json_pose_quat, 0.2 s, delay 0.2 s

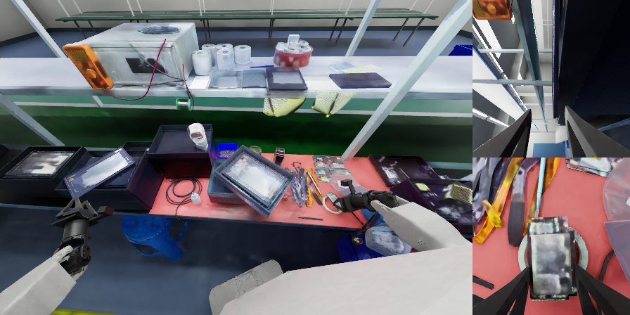R 265 -539 55, 40 4 -92, -7 -99 -7, 51. L 598 522 245, 99 12 1, 1 -1 -100, 39. Base. Head -18 50. Camera 170 39 788, 59 -21 -78, -36 -93 -1
{"right": {"position": [0.265, -0.539, 0.055], "rotation": [0.029, -0.978, 0.042, -0.204], "gripper": 0.051}, "left": {"position": [0.598, 0.522, 0.245], "rotation": [0.531, -0.527, 0.464, -0.475], "gripper": 0.039}, "base": [0.000, 0.000, 0.000], "head": [-0.314, 0.865]}

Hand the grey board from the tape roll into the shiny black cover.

{"right": {"position": [0.260, -0.537, 0.061], "rotation": [0.030, -0.978, 0.047, -0.199], "gripper": 0.038}, "left": {"position": [0.584, 0.520, 0.250], "rotation": [0.529, -0.528, 0.466, -0.474], "gripper": 0.040}}
